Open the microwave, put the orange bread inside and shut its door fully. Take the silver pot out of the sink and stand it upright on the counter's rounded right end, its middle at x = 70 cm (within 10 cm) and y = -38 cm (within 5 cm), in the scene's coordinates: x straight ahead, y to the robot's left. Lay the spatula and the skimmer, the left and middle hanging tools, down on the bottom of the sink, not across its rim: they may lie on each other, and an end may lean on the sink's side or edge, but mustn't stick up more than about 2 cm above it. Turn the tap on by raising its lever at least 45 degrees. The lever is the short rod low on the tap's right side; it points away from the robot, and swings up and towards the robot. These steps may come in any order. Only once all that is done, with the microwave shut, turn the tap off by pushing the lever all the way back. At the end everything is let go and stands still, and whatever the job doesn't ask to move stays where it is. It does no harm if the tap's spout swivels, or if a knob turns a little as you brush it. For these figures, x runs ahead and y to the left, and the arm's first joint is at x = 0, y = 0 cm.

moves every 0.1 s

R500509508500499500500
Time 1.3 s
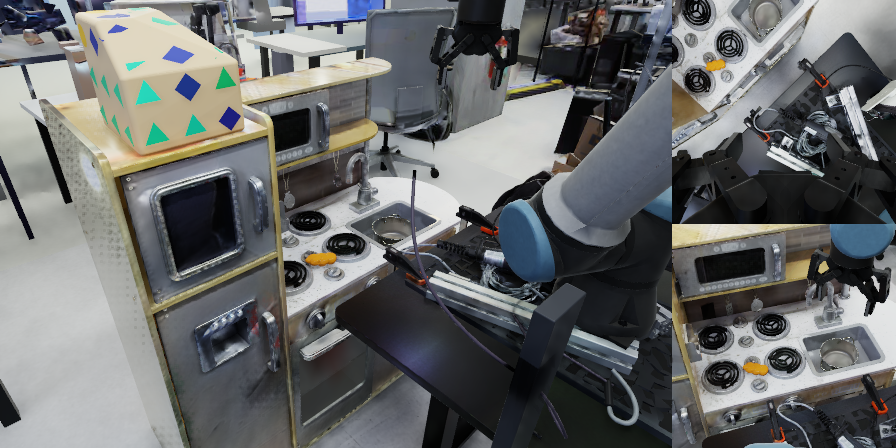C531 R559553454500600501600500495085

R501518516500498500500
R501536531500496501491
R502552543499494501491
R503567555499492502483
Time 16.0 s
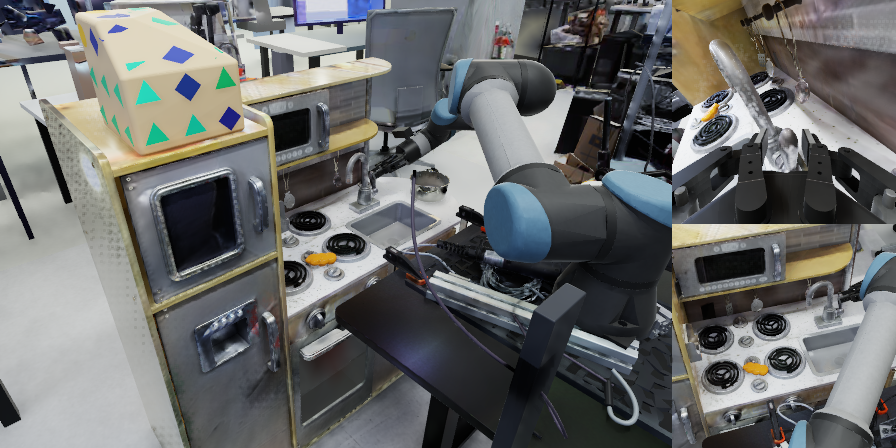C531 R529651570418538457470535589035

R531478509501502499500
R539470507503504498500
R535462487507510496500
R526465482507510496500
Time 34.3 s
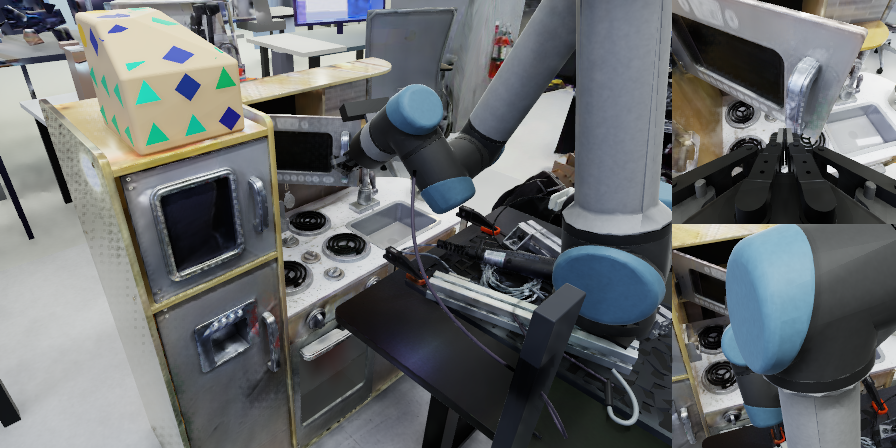C531 R505596464466565568589500545001

R509500582500485501499
R505499585501485501499
R499499585501484501499
R493499585501485501499
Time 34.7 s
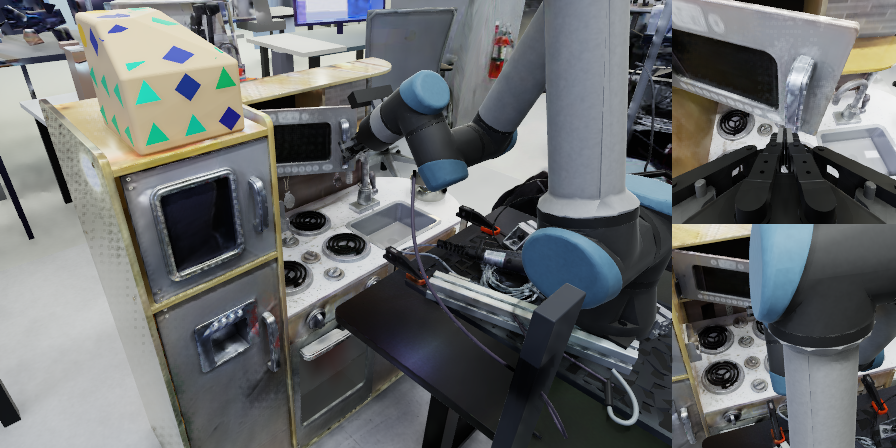C531 R506596482459565564584500554001

R488499579501486500499
R485499573500487500499
R482499566500487500499
R481500560500488500499
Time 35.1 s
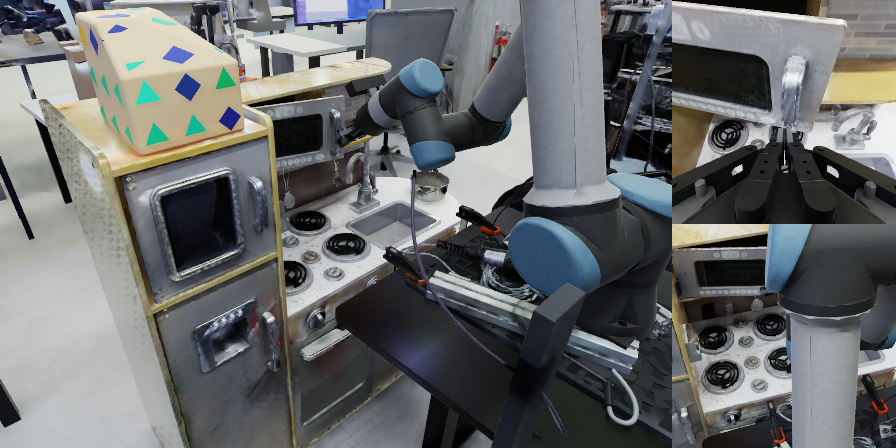C531 R503596502451564558576500565001

R482496550500489500499
R483493542500491500499
R486488530500494500499
R489484520500496501499
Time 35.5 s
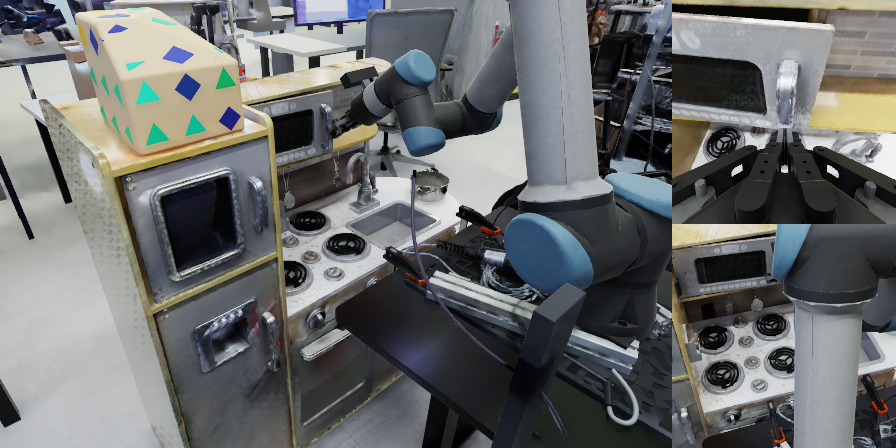C531 R499595513447564555571499570001

R492483512
R494484508
R496487504
R497490502
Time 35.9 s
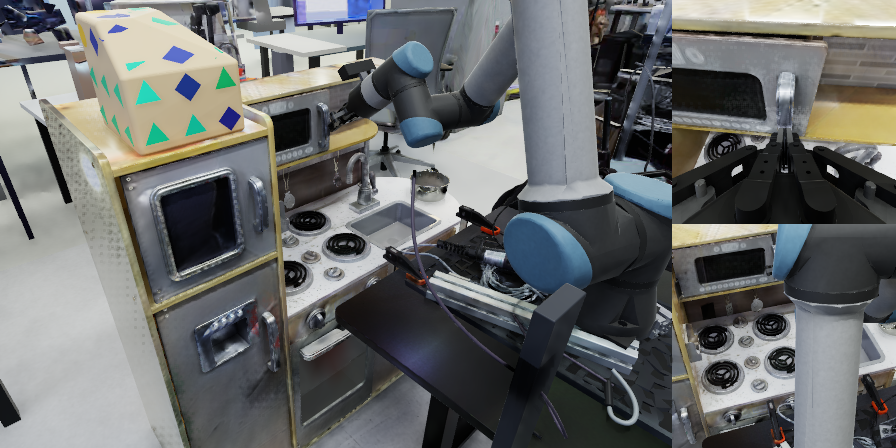C531 R497592516445564554570500571001

R498493501
R499495500
R499496500
R499496500
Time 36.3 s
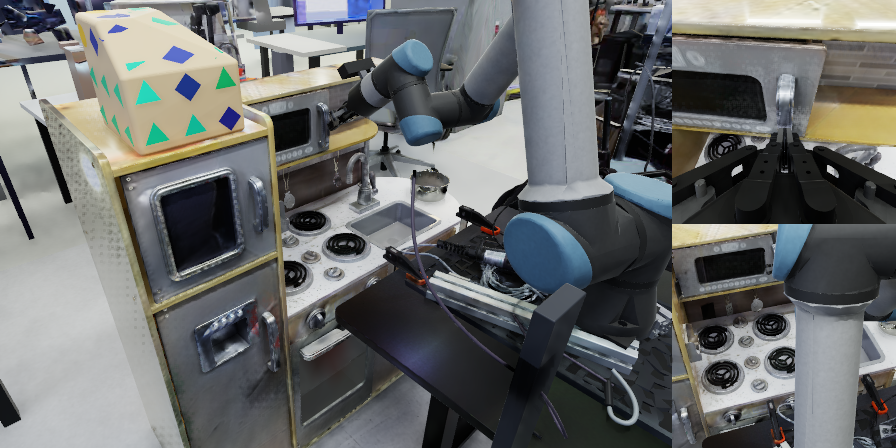C531 R497591516445565553570500571001

R499496500
R499496500
R503505493500500499499
R507515487499500498499
R505537482498501497514
R501558479497502496508
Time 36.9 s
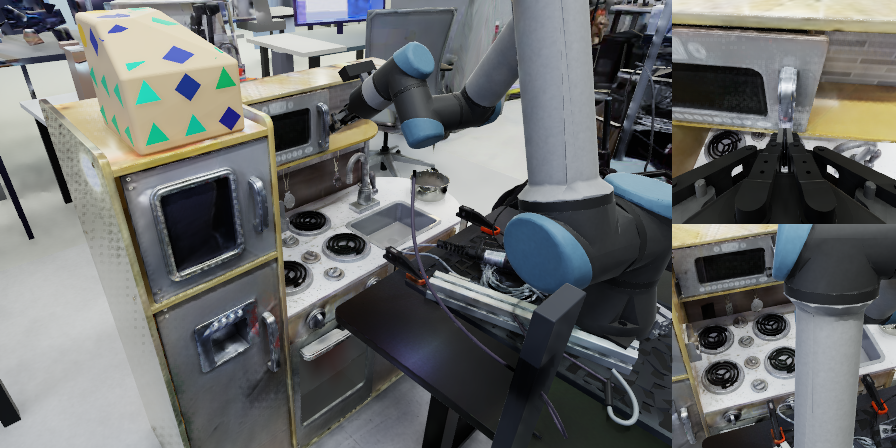C531 R498594514446565553570500571001

R489578483497504496523
R477592488497506497523
R463596501502507502516
R452595513507507507520
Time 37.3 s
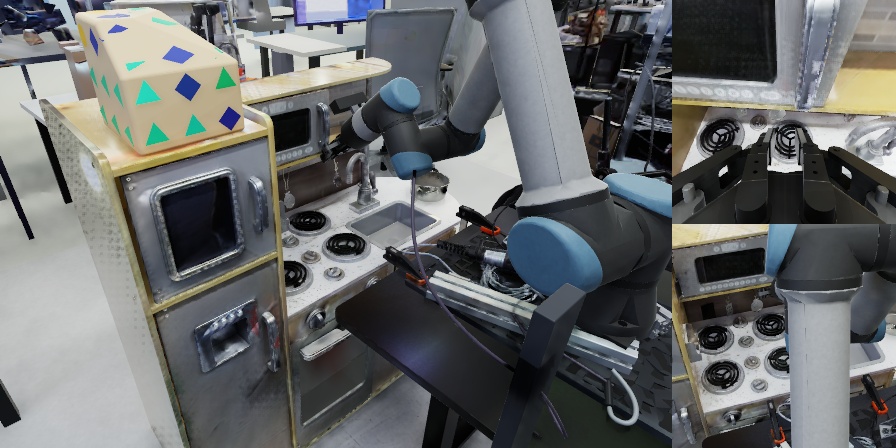C531 R493613512449566555573499568023

R443586527516507514508
R438578538522507520506
R442565541526507522500
R449554541527507522500
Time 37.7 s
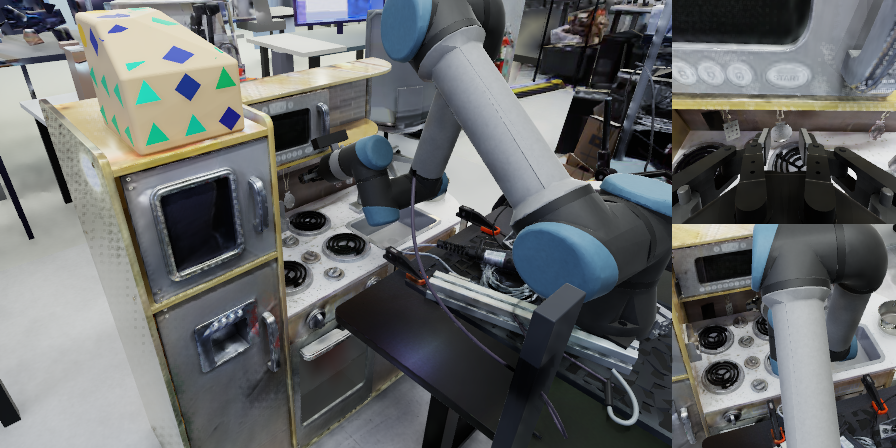C531 R481629520446552566577499564030

R461542533523507519500
R471533526519506516500
R480525518514505512500
R486519513510504509500
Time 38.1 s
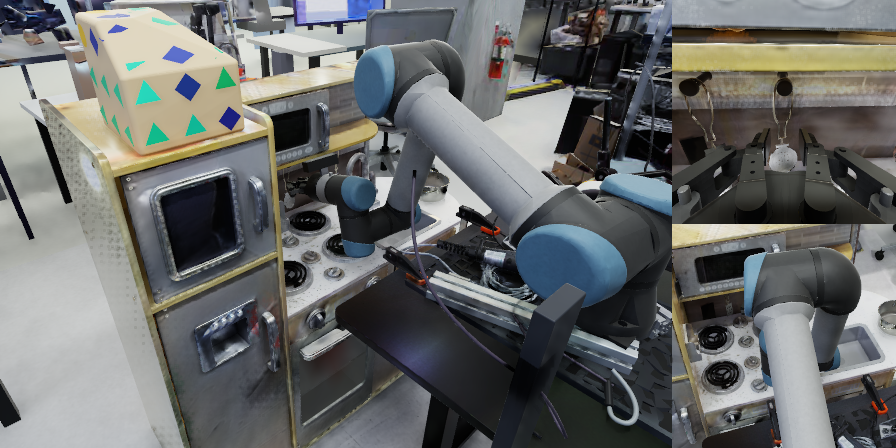C531 R471638530443528577580499559030

R491514507506502506500
R495510503503501503500
R498508500
R499507498
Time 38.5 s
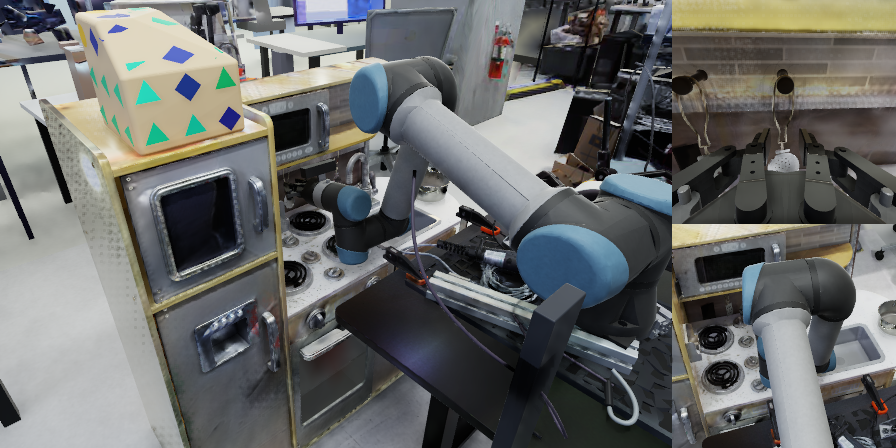C531 R469639531443522579581499558030

R500506497
R500506497
R500505497
R500504498
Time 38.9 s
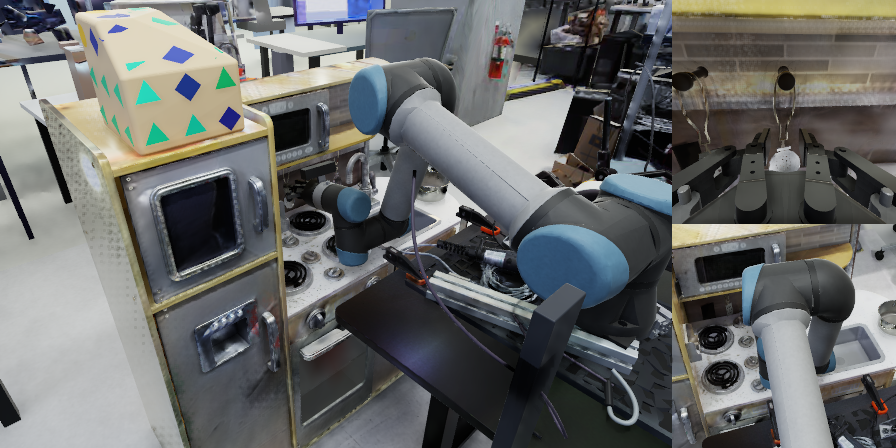C531 R469640531443522579581499558030

R500503499
hold
hold
hold
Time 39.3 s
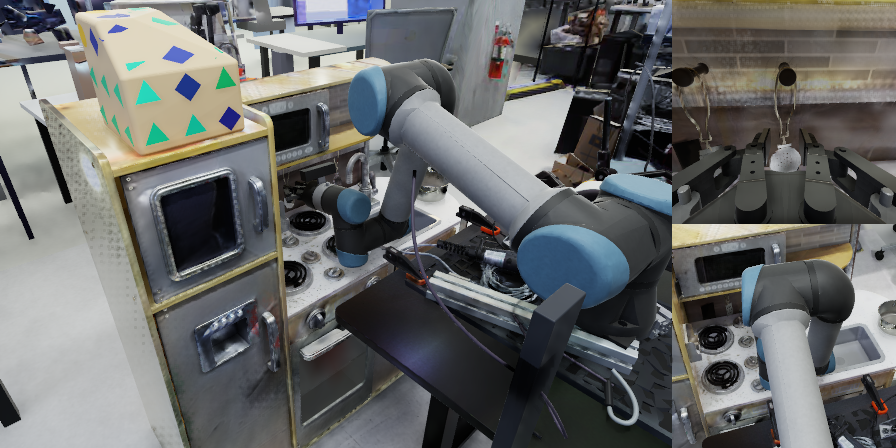C531 R469641531443523579581500558030

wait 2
R496501507
R491504513
R489505516
R488507517
R490506514
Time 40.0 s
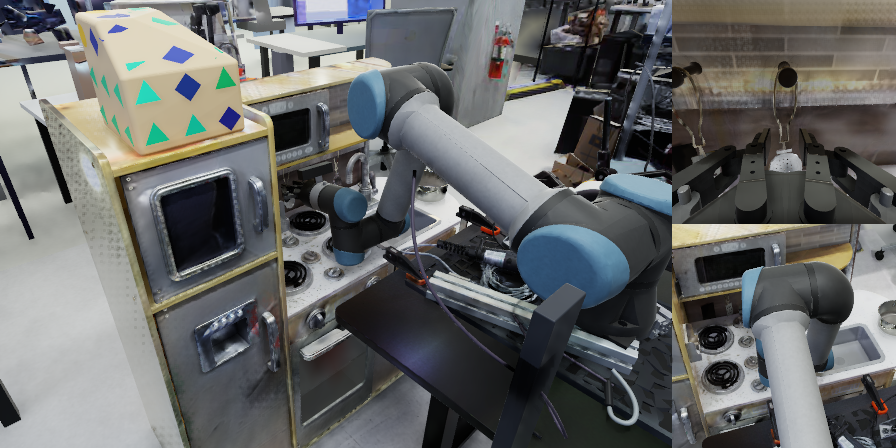C531 R467642534443522579581500558030

R492505512
R494504509
R495503507
R497502505500501500470
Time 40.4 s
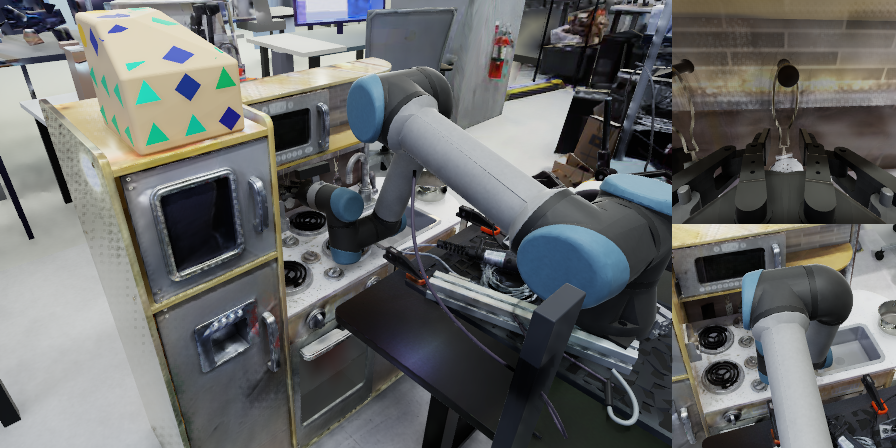C531 R465643536443522579581500558030

R497502504500501500470
R498501502500501500470
R499501501
R499501501500500500485
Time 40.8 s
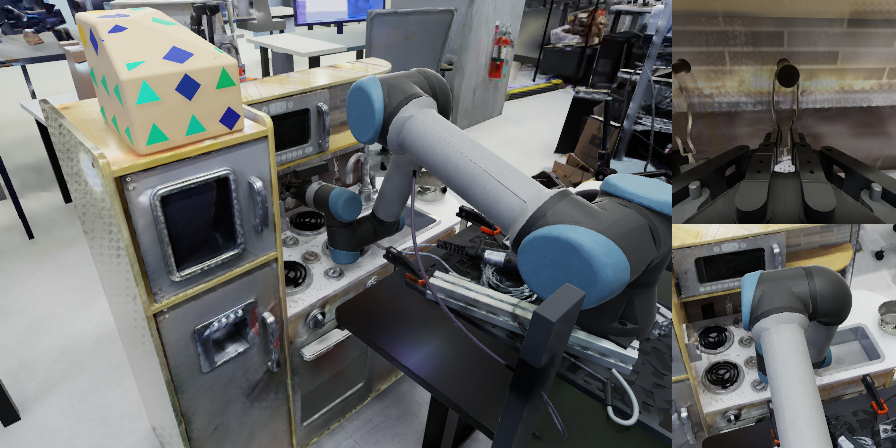C531 R465643537444522580582500558012

R500501500500500500488
R500501500500500500488
R500501500500500500488
R500493500
R500485500
R506483493
R512481486
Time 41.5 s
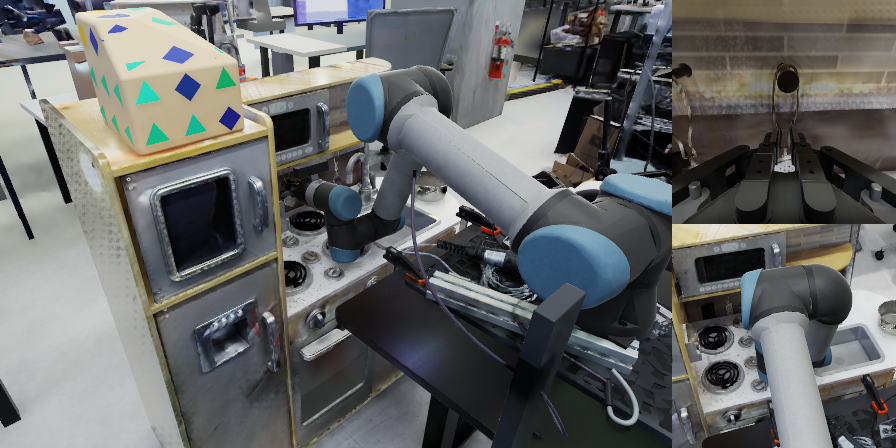C531 R465642537444523580582500558012

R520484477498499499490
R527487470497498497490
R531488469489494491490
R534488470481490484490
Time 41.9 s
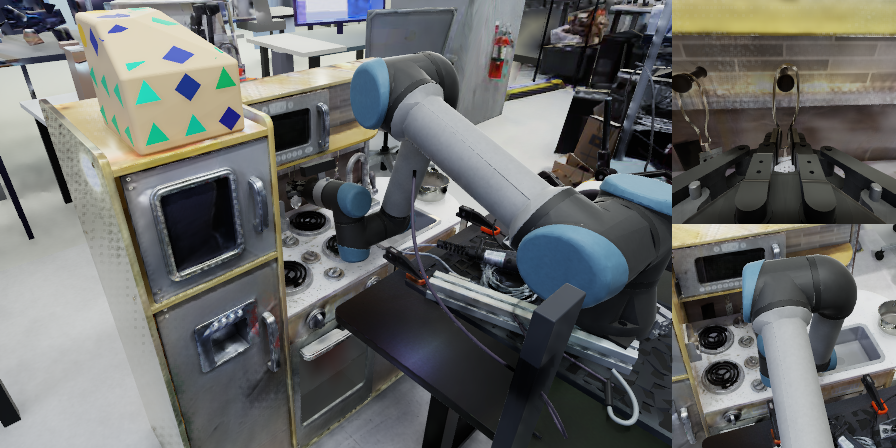C531 R470639530443528577580499559012

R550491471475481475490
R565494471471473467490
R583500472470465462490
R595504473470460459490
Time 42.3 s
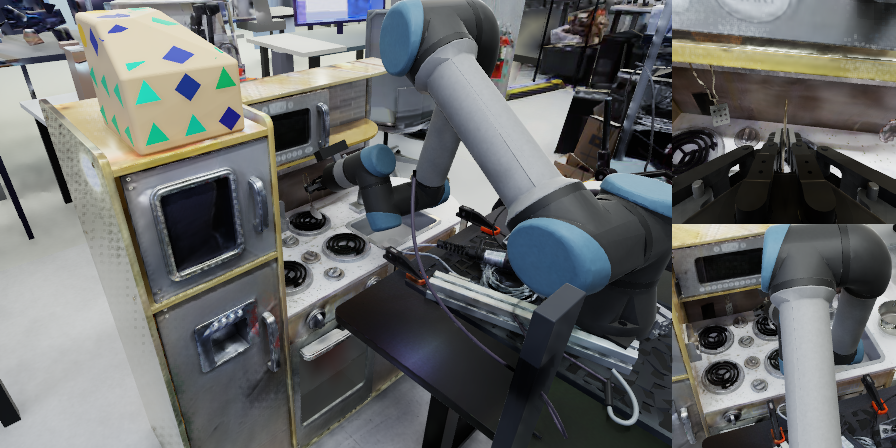C531 R484639525442559556567495574005

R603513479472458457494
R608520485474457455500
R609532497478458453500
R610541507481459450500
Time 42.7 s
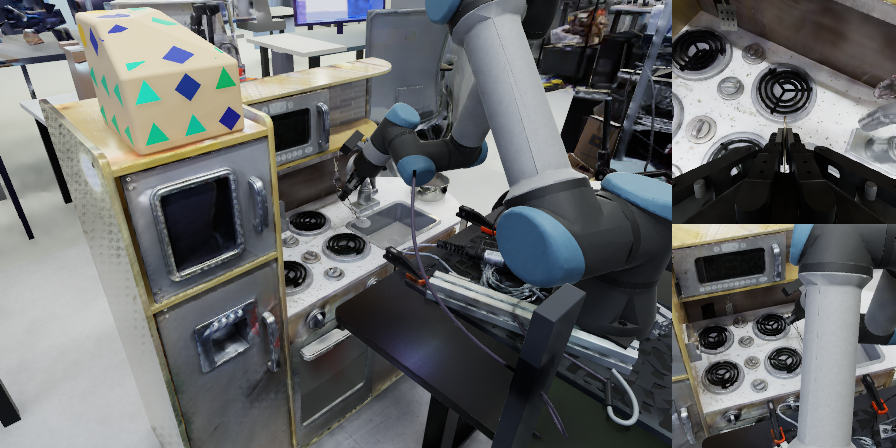C531 R508645522457587522536494593003

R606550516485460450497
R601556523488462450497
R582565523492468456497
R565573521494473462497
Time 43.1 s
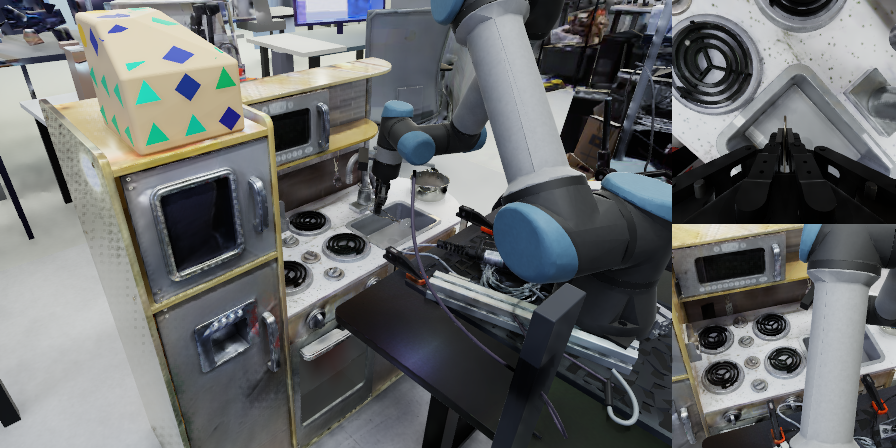C531 R532659526492600504503496600003

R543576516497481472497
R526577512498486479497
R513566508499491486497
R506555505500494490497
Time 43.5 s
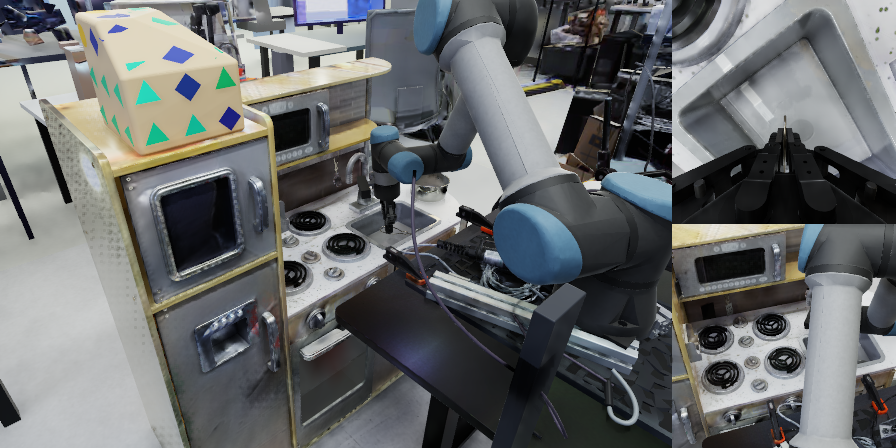C531 R540676529511599502490500599003

R502541503501496494497
R500529502501497496497
R500519501
R500511501
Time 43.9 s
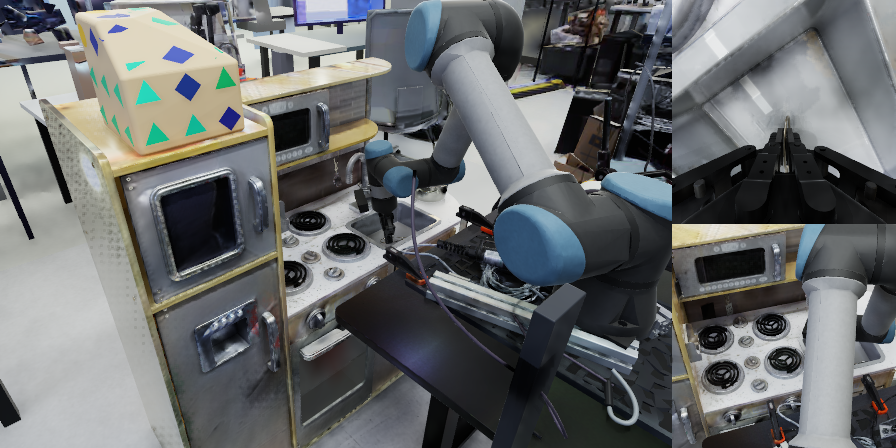C531 R540686530516599502487500599003

R500505501
R500502501
hold
hold
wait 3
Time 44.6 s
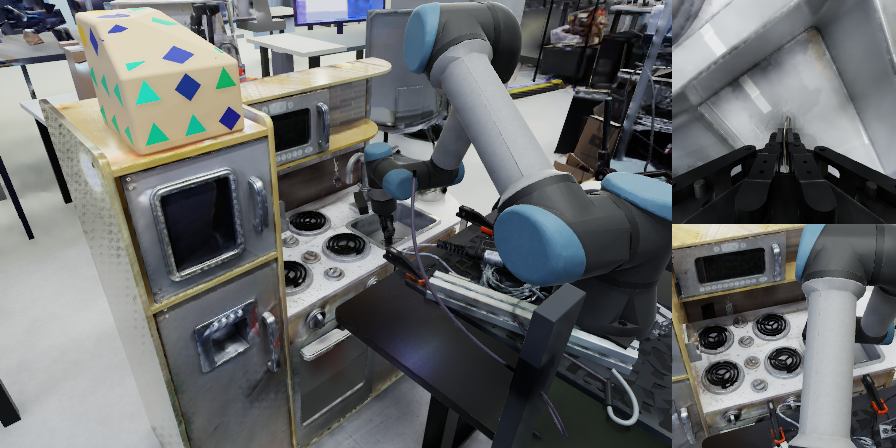C531 R540687530517599503486500599003

R500499500500500500523
R500498500500501500523
R500485500500501500523
R500472500500501500523
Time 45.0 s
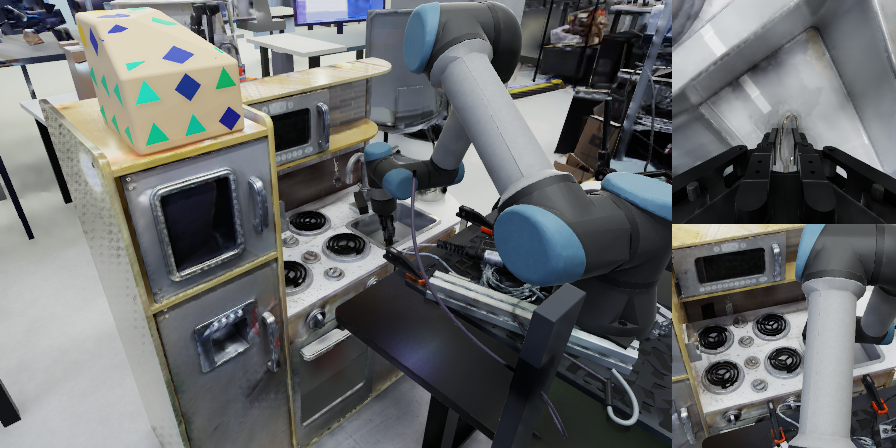C531 R540687530517599503486500599015

R498449499500501501511
R496430498500502502500
R480419491501509512500
R464413484501516521500
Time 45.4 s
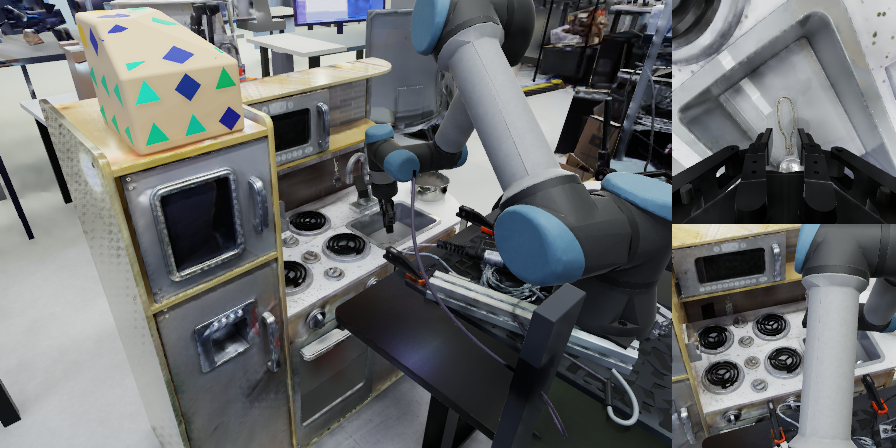C531 R538672529513599503489499599026

R443416476502525533500
R428421470503532542500
R414429468506537547500
R405435467509541550500
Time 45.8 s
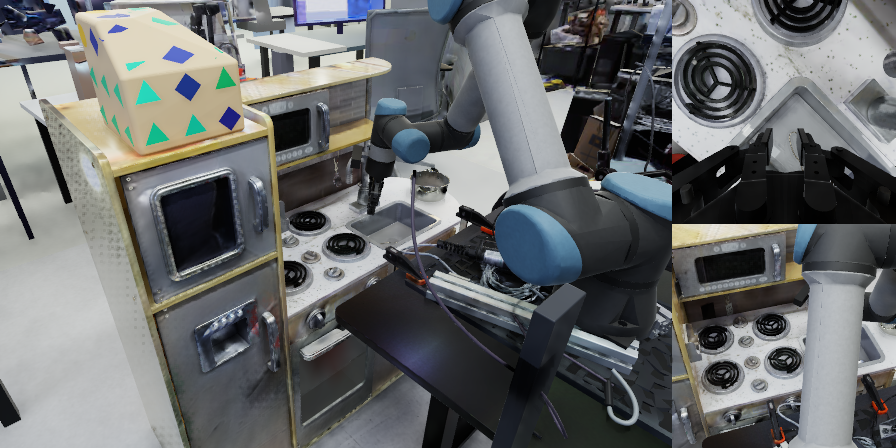C531 R525655524488599505510496599026

R398446469513542550500
R392454470517543549500
R388465471520540547500
R385474471523536546500
